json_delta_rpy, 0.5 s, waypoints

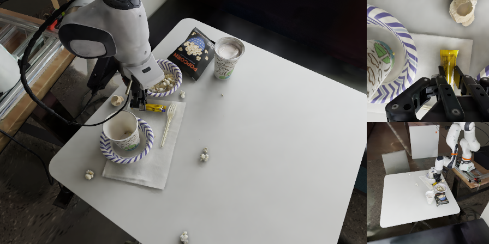R 455 99 26, 1 -8 -100, -27 96 -8, 20. Camera 712 -207 653, -17 42 -89, 92 38 1

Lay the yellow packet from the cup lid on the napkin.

{"arm": {"position": {"x": 9.2, "y": -0.1, "z": -4.6}, "rotation": {"roll": -0.2, "pitch": -0.3, "yaw": 0.0}, "grip": 0.00}}
